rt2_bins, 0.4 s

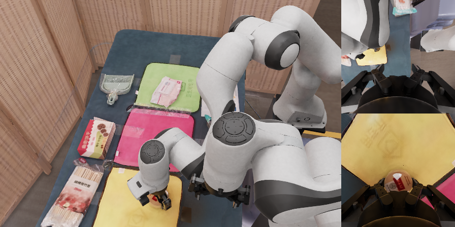R 462 265 14, 0 0 -100, 74 -67 0, 75. L 271 341 297, -2 -1 -100, -100 1 2, 85. Camera 310 639 1036, 15 -58 -80, -97 -23 -1

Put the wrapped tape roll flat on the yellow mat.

0 128 128 128 128 129 128 0 128 128 128 128 128 128 0
